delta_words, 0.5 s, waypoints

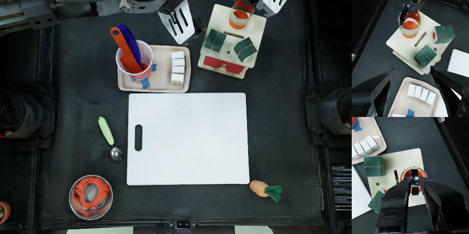R 169 498 350, -44 87 21, 43 0 91, 11. L 50 495 299, 63 73 26, 39 -1 -92, 56. Camera 713, 0 99 14, 100 0 0

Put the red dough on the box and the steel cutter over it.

R right 3 down 13 near 3 tipaway 0 close 11 L right 0 tipaway 0 open 1
